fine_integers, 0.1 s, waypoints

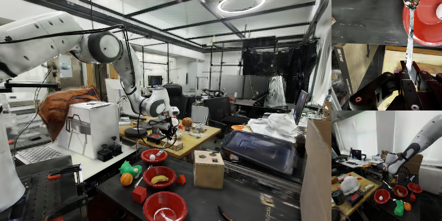R 748 211 173, 30 12 -95, -36 93 0, 13. Camera 164 -563 564, 57 80 -21, 82 -58 1
74805,21095,17297,-5082,27692,877,1306

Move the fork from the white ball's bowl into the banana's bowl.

71870,17048,16294,-5087,27611,951,38
